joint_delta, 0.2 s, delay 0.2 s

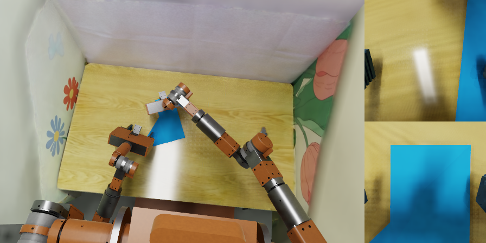R joints 160 -118 -148 -33 35 77 32, 531 147 42, 34 14 -93, 38 -93 0, 87. L joints -74 -101 124 -130 26 83 -6, 403 232 27, 59 -13 -79, -22 -97 -1, 88. Camera 72 36 1247, 31 2 -95, 11 -99 2

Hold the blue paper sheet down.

R500500500500500500500501 L466460569494511644536500
